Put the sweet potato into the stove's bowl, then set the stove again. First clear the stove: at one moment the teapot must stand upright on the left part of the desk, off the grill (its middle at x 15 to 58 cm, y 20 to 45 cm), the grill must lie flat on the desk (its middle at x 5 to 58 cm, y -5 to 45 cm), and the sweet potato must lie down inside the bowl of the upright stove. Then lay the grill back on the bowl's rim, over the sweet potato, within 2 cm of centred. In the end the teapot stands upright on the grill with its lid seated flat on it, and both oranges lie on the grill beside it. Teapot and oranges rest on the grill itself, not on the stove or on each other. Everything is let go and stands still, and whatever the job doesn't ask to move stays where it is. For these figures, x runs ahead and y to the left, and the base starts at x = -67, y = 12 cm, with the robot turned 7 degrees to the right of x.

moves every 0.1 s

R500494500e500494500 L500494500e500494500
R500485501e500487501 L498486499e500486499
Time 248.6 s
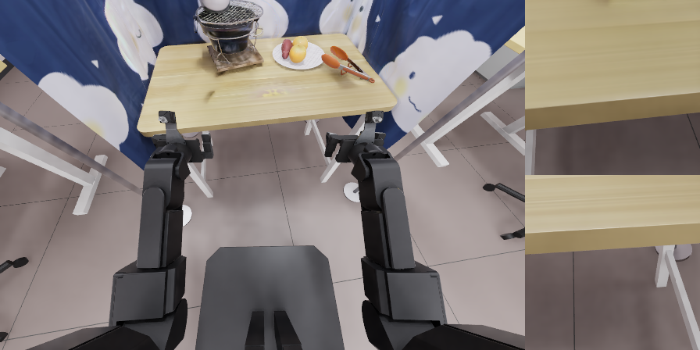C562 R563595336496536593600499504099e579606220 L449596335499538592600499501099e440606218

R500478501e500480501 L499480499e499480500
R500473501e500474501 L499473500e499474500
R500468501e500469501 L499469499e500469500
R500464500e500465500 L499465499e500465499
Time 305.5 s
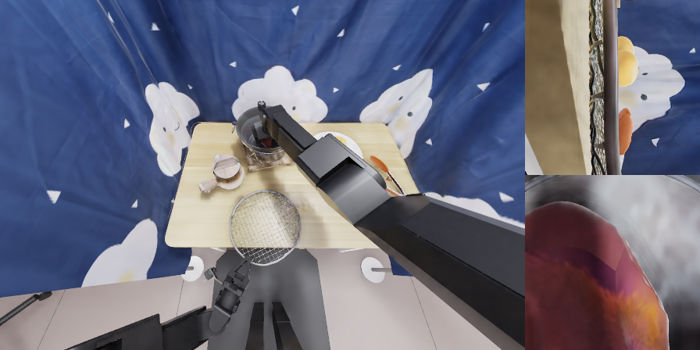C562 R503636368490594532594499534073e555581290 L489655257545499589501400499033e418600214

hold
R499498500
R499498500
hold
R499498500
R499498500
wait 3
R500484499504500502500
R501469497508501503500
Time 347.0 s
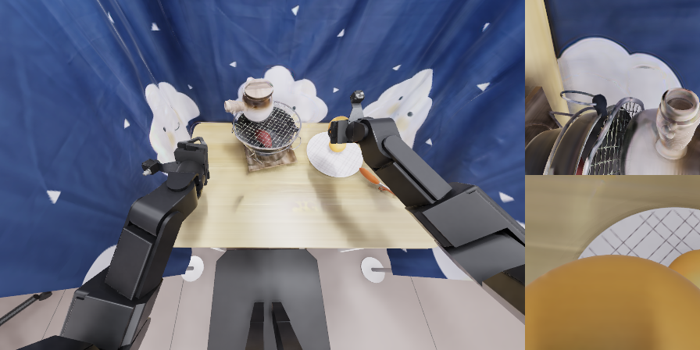C562 R564607352496573568600497509066e611582258 L456595324494535594515408535062e420601220

R453475503504493502500e479507517
R451484502502493504500
R456487502501494501500
R457489504501494500500
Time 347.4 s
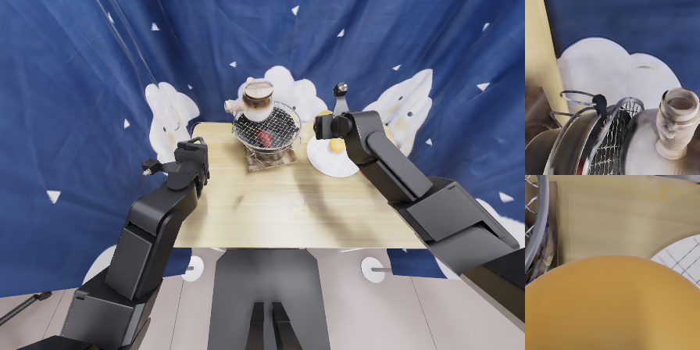C562 R549602352490572569599498516066e604584264 L456595324494535594515408535062e420601220

R452493502500493501500
R454495502500494501500
R456496503500495501500
R457497504499495500500
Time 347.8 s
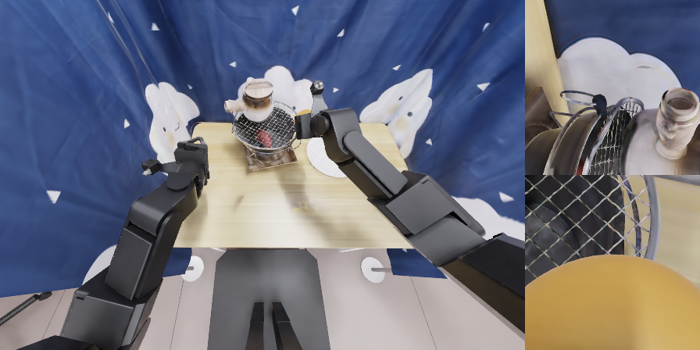C562 R533601351485572568597499523066e595586269 L456595324494535594515408535062e420601220

R457499503498494500500
R457498504499494500500e469504516
R458498503499495499500e468503514
R455499502498495501500
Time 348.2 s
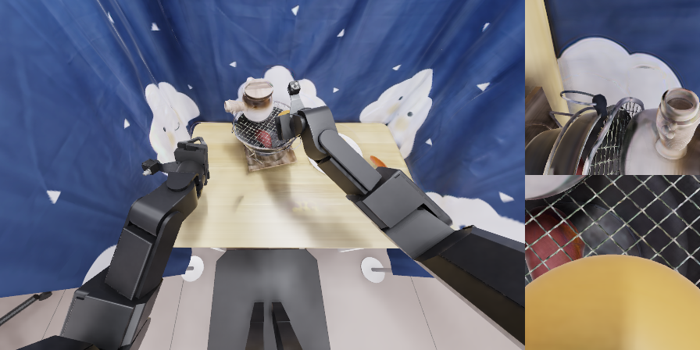C562 R518602351480574565596500529066e585588274 L456595324494535594515408535062e420601220

R456497504500495500500
R458497504500495499500
R461504502496495498500
R468508502494496498500
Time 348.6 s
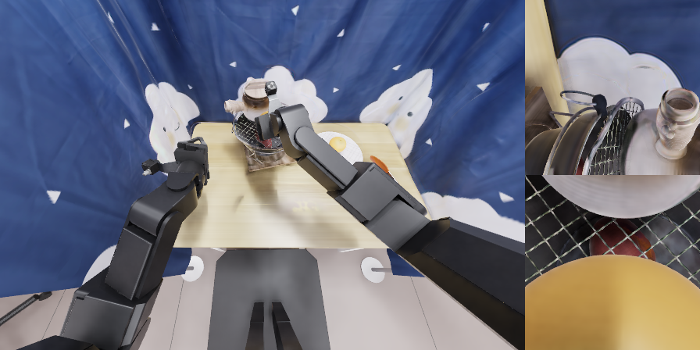C562 R504603351478576561594500534066e575588279 L456595324494535594515408535062e420601220

R476509503495497498500
R483506503497498498500
R488507501496498498500
R491507501496498498500
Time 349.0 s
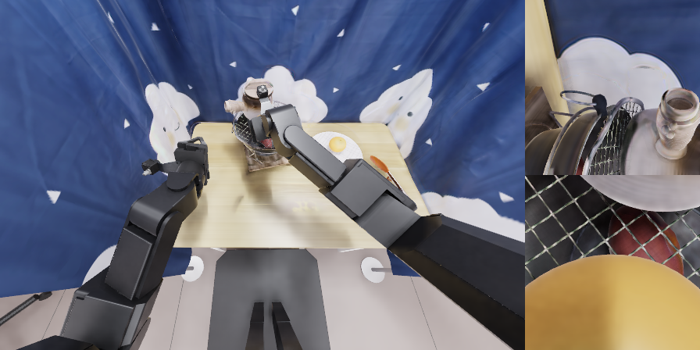C562 R500607351479580557594499535066e571588281 L456595324494535594515408535062e420601220

R493508502497498499500
R492506502497499499500
R492504501497499499500
R491503501
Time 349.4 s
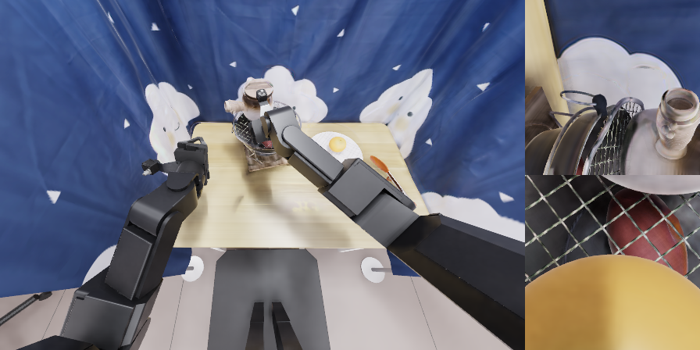C562 R501610351481582554594499535066e570588281 L456595324494535594515408535062e420601220

R492503502
R492505501e499495506
R492504500e499494506
R495500501
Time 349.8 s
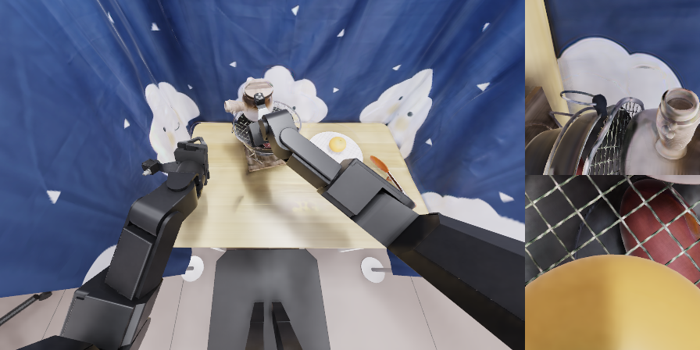C562 R499612350479582553593500536066e570588281 L456595324494535594515408535062e420601220

R498497504
R498497504500499500524
R498498503500499500524
R499498503501500499514
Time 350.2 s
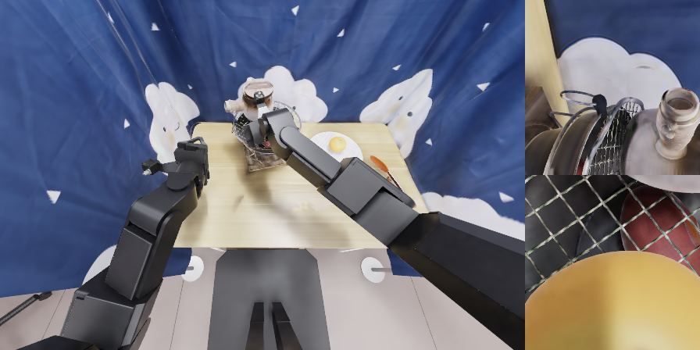C562 R498612351479582553593500536088e570587282 L456595324494535594515408535062e420601220

hold
hold
hold
hold
